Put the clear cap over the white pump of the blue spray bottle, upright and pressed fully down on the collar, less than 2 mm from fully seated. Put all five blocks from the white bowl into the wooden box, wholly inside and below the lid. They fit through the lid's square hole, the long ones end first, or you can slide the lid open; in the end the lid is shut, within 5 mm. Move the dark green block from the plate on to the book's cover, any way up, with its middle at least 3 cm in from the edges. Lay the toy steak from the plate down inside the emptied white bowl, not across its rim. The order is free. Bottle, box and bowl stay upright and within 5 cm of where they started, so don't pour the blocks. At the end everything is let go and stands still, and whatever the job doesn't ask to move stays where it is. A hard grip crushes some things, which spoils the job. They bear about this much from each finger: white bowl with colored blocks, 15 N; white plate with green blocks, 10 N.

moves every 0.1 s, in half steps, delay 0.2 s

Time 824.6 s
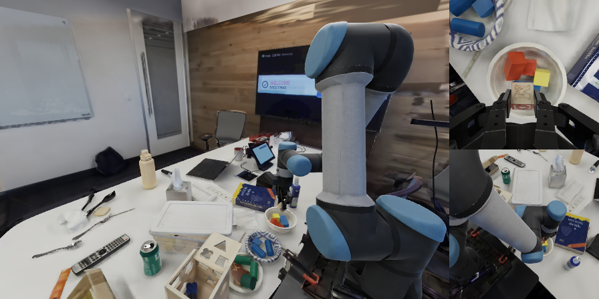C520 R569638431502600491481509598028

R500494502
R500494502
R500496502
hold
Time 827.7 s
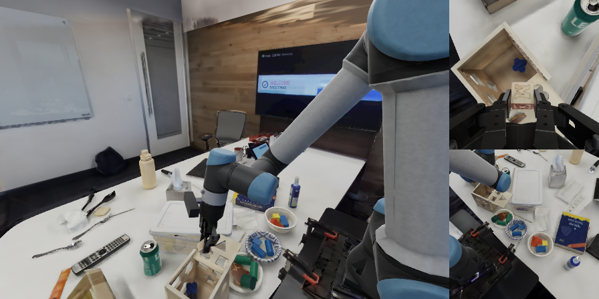C520 R485620357482598489463504593028

R488488439
R494494468
R497498484
R499498492
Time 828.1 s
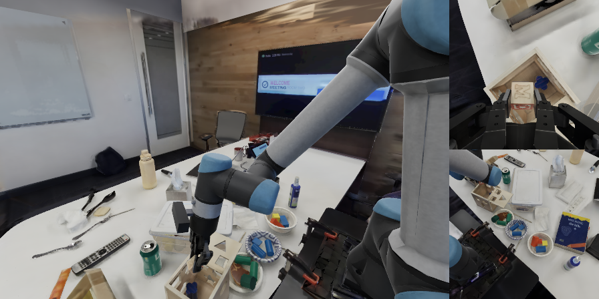C520 R481617339481597485459506591028

R498500496
hold
hold
hold
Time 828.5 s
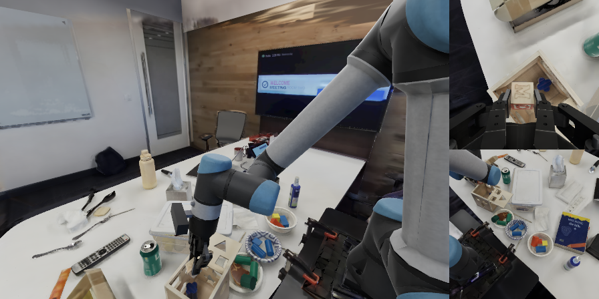C520 R481617338480597484459507591028

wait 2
R496520504
R485570507
R477634510
R477692510
R483716507
R494694502
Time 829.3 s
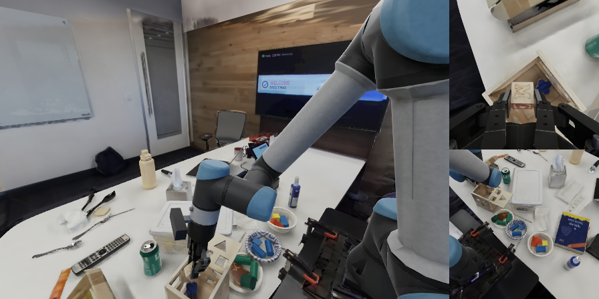C520 R479623338480597484459507591028

R500642500
R504588498
R504548498
R504524498
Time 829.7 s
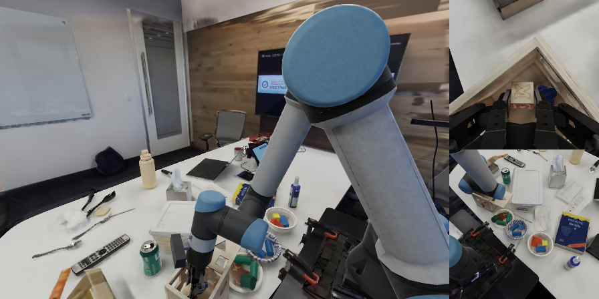C520 R477646339480597484459507591028

R502514500
R502508500
R502504500
hold
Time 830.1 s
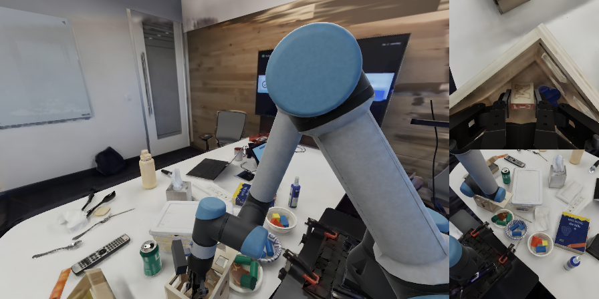C520 R477650339480597484459507591028

hold
hold
R500500500500502500514
R500500500500502500509
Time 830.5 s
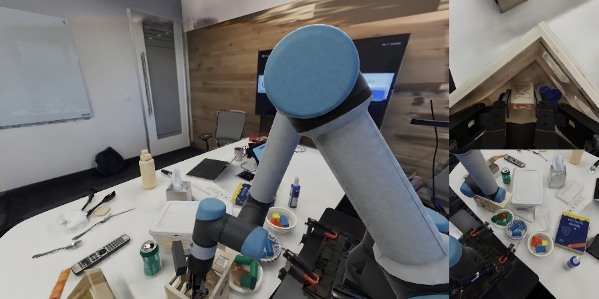C520 R477651339480597484459507591028

R500500500500502500509
R502500500500502500509
R502500500500500500505
hold
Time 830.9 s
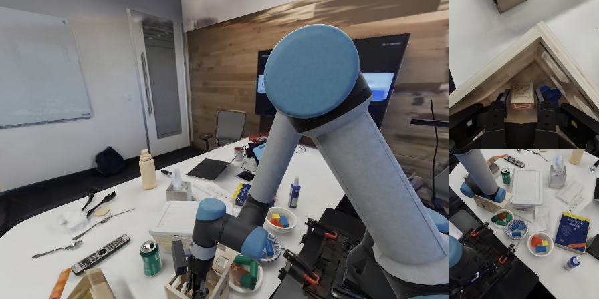C520 R477650339480597484460507591035

hold
hold
R498484500
R496442502
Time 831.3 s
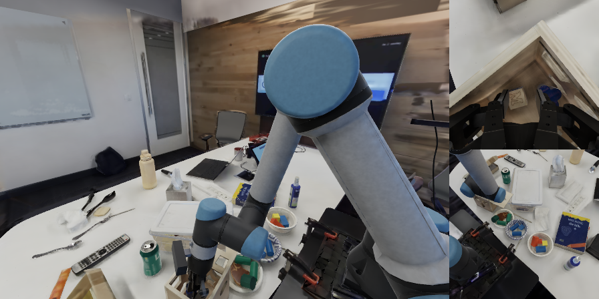C520 R478651339480597484460507591037

R494384502
R498330500
R508294497
R521290491
R523322490
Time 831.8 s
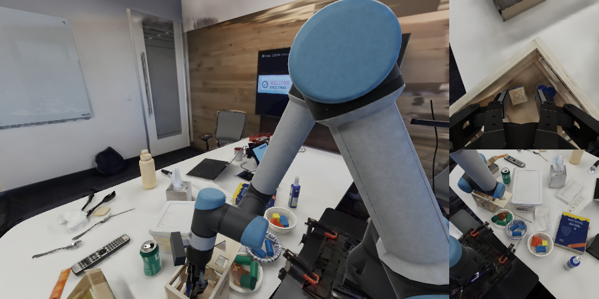C520 R477639339480597484460507591037

R519374491
R512422495
R506458496
R502478500
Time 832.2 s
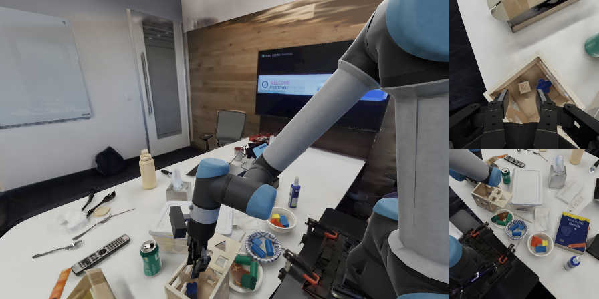C520 R480618338481597484460507591037

R498488500
R498496502
R496502502
R498506502
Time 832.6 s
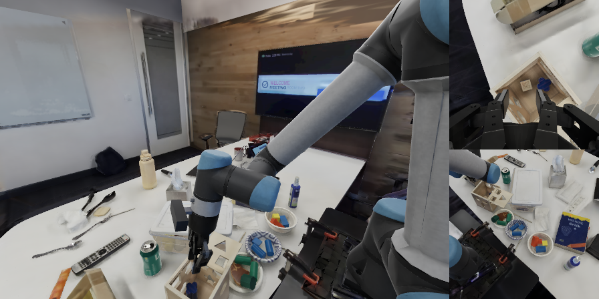C520 R480614337480597484460507591037

R498506500
R498508500
R500506500
R500506500
hold
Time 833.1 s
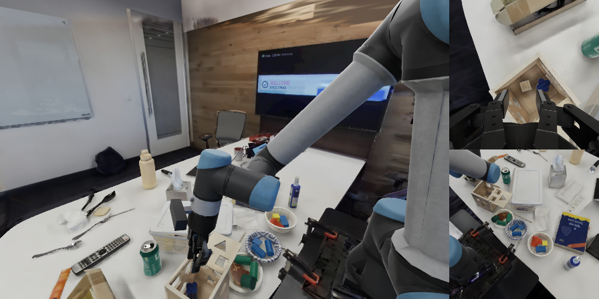C520 R480614338480597484460506591037

hold
hold
hold
hold
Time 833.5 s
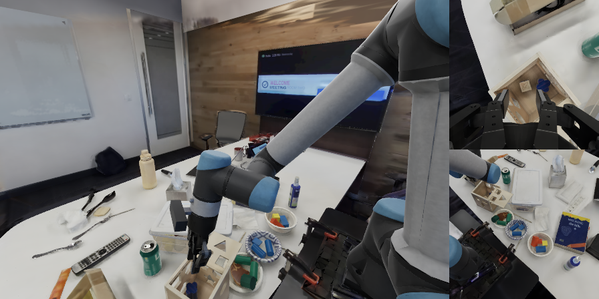C520 R480614338480597484460507591037

R503502510
R507508539500502496500
R518520584500504494500
R532534635501508490500
R553546688499512486500
R579558732497514482500
R570548692497512486500
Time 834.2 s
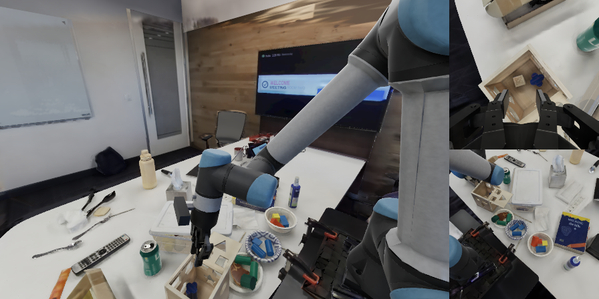C520 R482616346482597485461507592037

R597554712495512484500
R626560726491514483500
R607548680493510487500
R640556697489512487500
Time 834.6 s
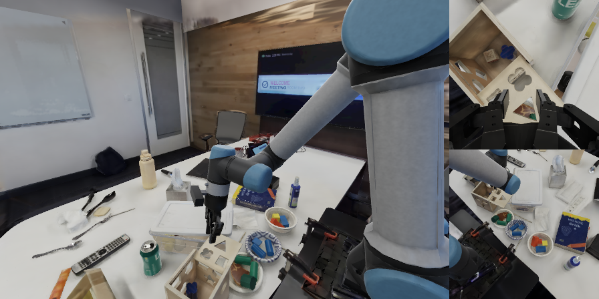C520 R491623371488598484467511594037

R674560701485514487500
R645548661487512491500
R677552665483514491500
R699554657480514495500
